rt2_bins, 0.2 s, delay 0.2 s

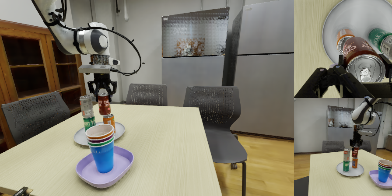R 625 63 196, 1 4 -100, -17 99 4, 59. Camera 1 -317 384, 94 23 -26, 23 -97 -4

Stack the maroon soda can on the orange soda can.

0 128 129 126 127 129 128 201
